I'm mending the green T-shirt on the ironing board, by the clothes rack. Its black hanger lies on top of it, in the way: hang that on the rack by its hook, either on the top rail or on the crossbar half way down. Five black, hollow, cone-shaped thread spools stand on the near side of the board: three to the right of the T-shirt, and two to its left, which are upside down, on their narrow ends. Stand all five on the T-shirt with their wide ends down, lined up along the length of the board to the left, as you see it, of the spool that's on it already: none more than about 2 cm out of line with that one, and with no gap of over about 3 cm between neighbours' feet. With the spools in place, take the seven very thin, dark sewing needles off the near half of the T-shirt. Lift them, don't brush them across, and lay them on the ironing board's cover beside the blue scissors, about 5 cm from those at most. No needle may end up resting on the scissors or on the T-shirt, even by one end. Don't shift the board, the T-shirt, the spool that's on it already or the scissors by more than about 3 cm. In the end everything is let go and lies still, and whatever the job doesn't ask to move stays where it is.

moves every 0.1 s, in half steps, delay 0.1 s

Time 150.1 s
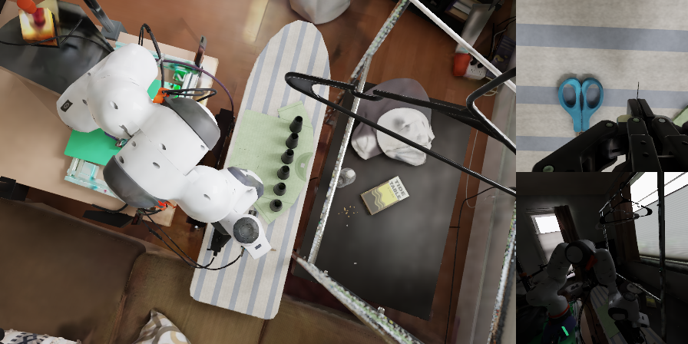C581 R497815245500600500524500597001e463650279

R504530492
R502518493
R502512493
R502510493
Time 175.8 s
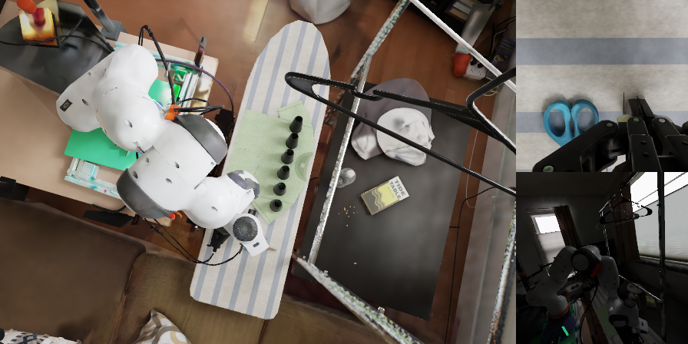C581 R496824247500600501527499596001e465658275

R499492496498494501499
R499492496
R499494498
R498494501
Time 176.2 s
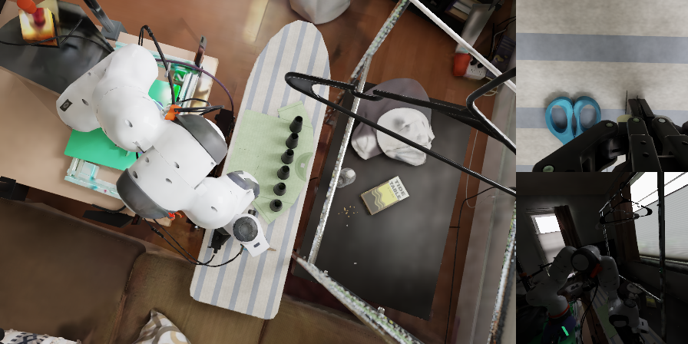C581 R496824246500600500525500597001e465658275

R500494503
R500494503
R500494503
R498494501
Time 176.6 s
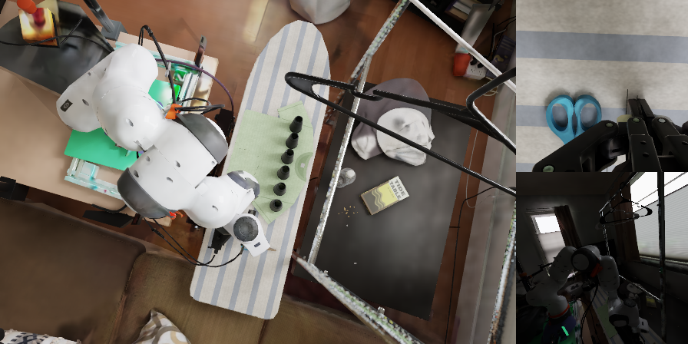C581 R496824246500600500524500597001e465658276

R497496502
R495498504
R494498505
R495498507
R497498505
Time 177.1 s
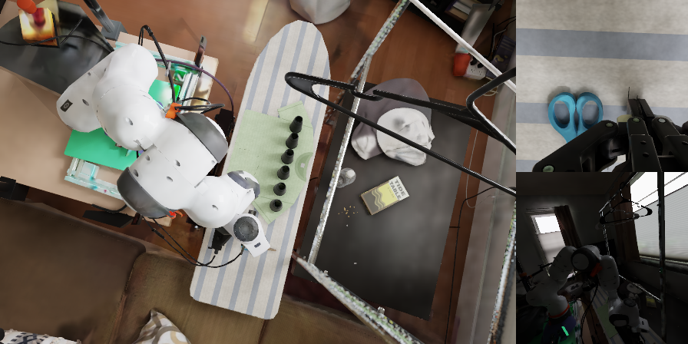C581 R496823246500600500524500597001e465657276

R498498504
hold
hold
hold
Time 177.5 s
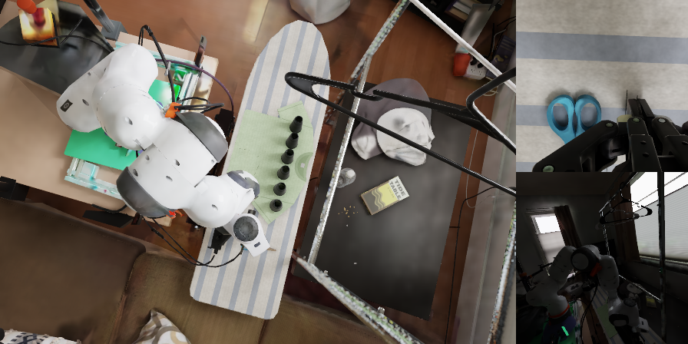C581 R496823246499600500524500597001e465657276

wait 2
R501502502500500500514
R501502502500500500507
R501502502500500500505
hold
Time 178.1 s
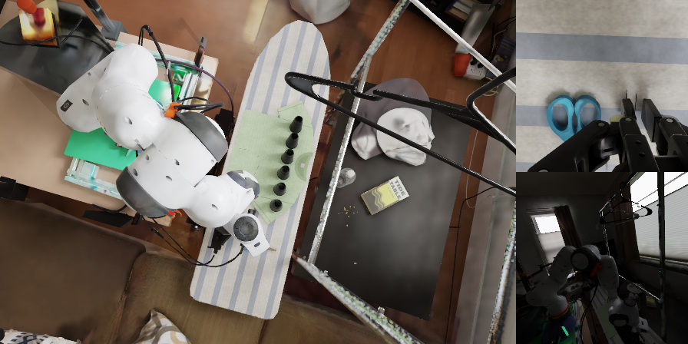C581 R496823247499600500524500597007e465657276

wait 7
R499478498
R500454500
R492432529
R483416559500498500500
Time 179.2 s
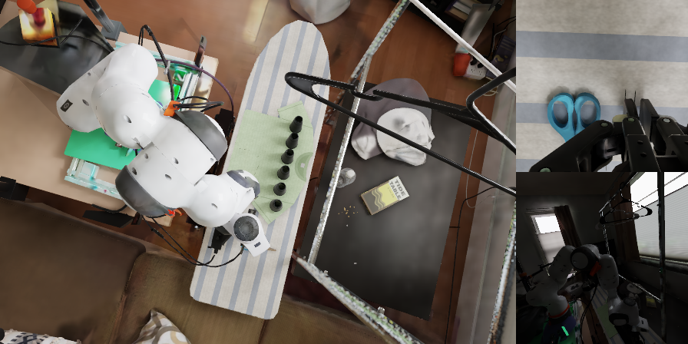C581 R496819247499600500524500597007e464653279

R478430588
R479450603
R481470606500498497500
R488482575
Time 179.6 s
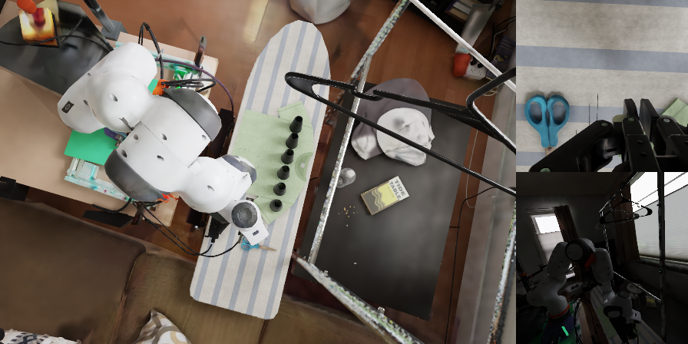C581 R493813260498600501523499597007e464646284

R492488570498498497506
R494490571496498495506
R499490580
R500490561
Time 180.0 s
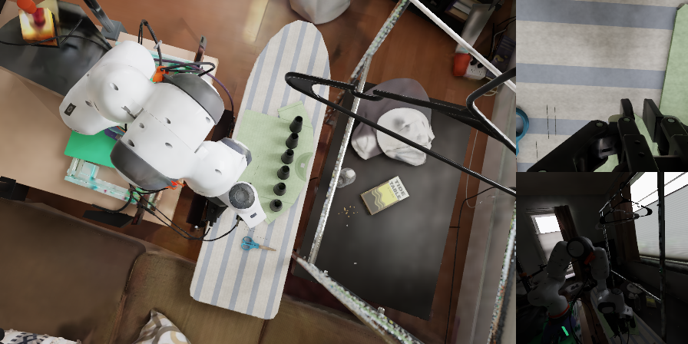C581 R492813273498600502521499598013e467644290

R499490564
R502490567498498497500
R502490577
R503490559
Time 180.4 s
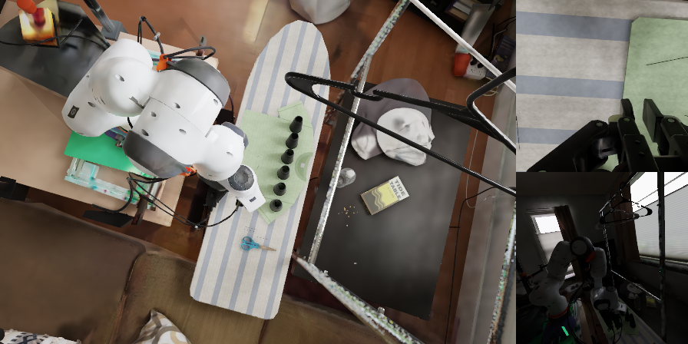C581 R491813284498600502520499598013e470644296

R505490565496498495506
R506490572496498495506
R507492583496498495500
R507492568496498495500
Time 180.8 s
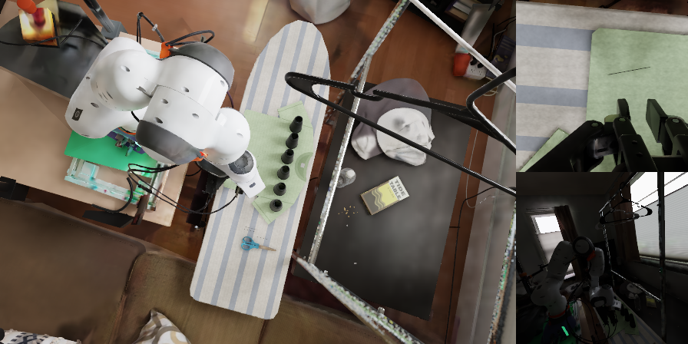C581 R490813295497600501519499598019e474644302

R507492571498498494500
R508492572498498494500
R506494582
R507494563
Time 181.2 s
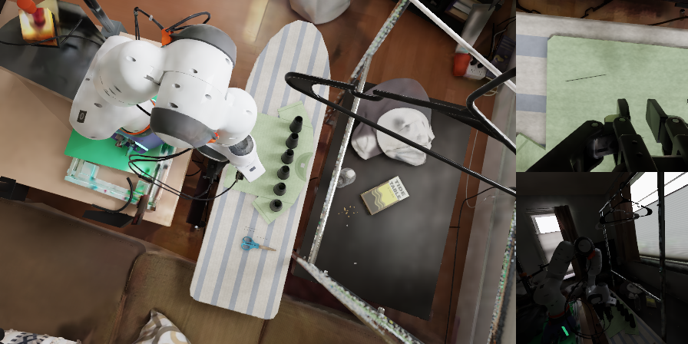C581 R490813307498600501518499598019e477644310

R507502568499498496505
R509508567499498496505
R509512564
R507528545
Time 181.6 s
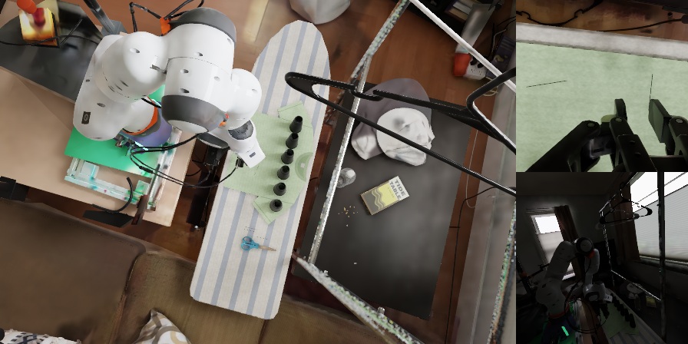C581 R490813318498600501516499599024e479645317

R507540525
R506546508
R512548499
R516546498
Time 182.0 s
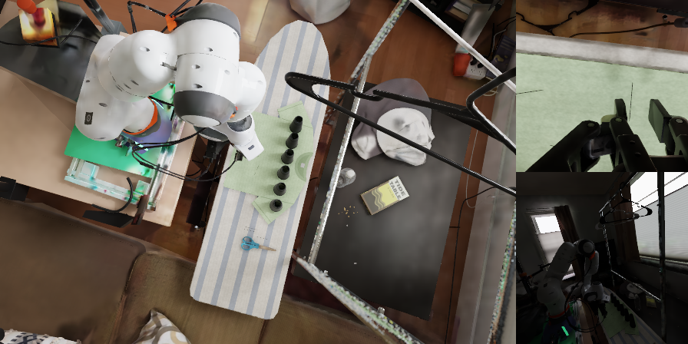C581 R489816321497600501516500599024e482648319

R520538497
R520534497
R519530495
R519528495
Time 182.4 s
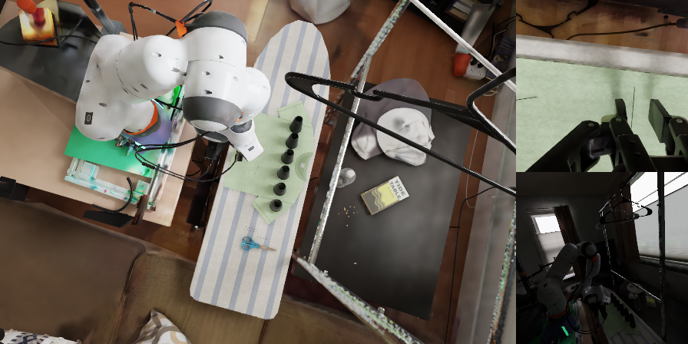C581 R489820321497600501516499599024e485652318

R518526496
R516526495
R516526495
R516522495e515528503
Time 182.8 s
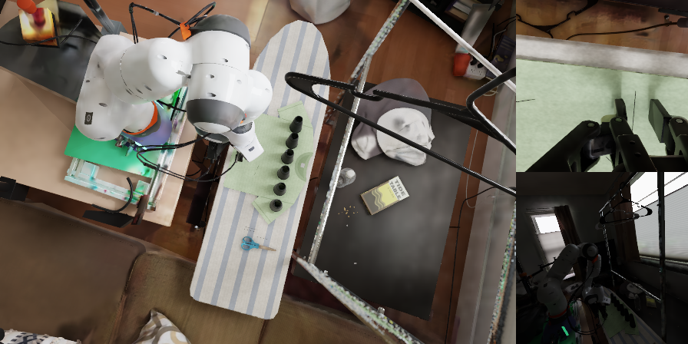C581 R489822321497600501516499599024e486654318

R516518495e514524505
R518514496
R517512499498498494500
R517512499498498494500
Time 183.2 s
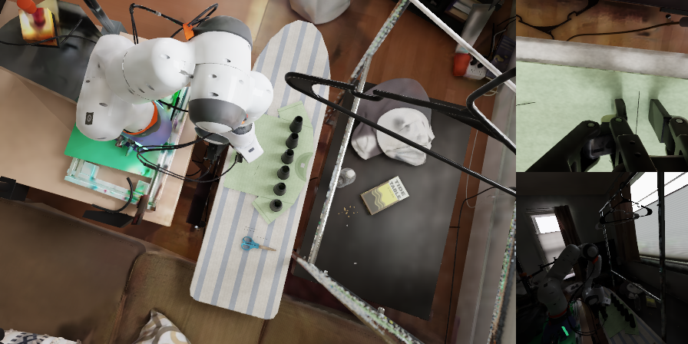C581 R490823321498600500517500599024e487656319

R513512500
R507510499
R504508499
R504508499
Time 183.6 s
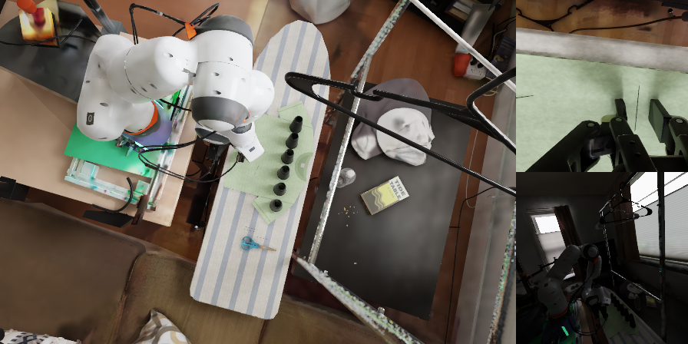C581 R491823321500600500516500599024e487656320

R504508499
R504508499500500500476
R504508499500500500476
R503508498500500500479
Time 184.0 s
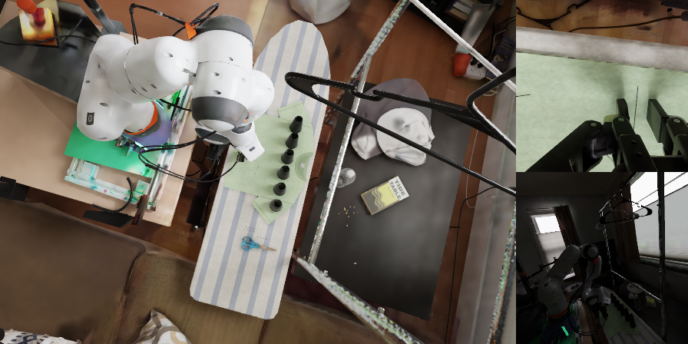C581 R491823321500600500516500599012e487656320

R501508494500502500488
R496502495e499500496
R496502495
R496502495
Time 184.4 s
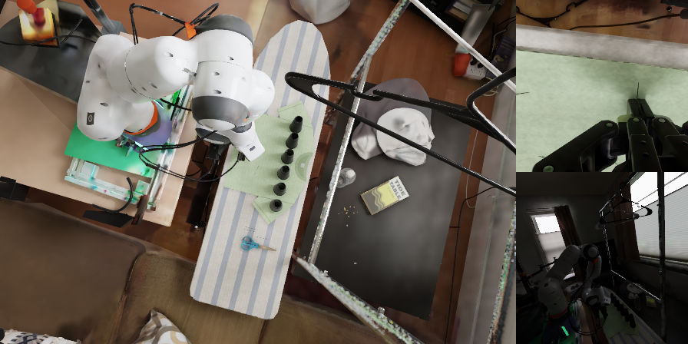C581 R492823321500600500516500599001e487656320

R496502495
R496502495
R496502495
R496502495
R496502495
R496476495
R496450495
R498430461
R494412431
R488420407501502504499
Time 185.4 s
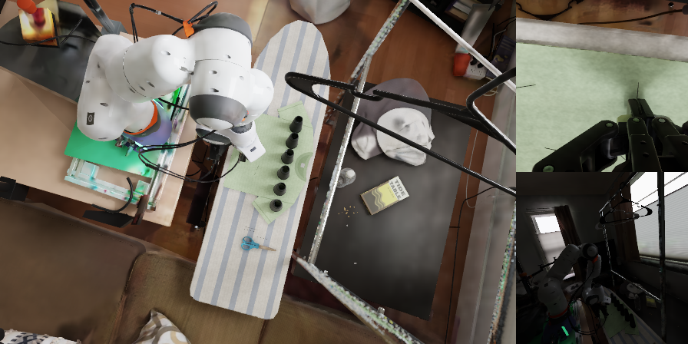C581 R493820318502600499517501599001e485653318

R483436397
R480452396
R478466423504498505499
R482474428505498503499
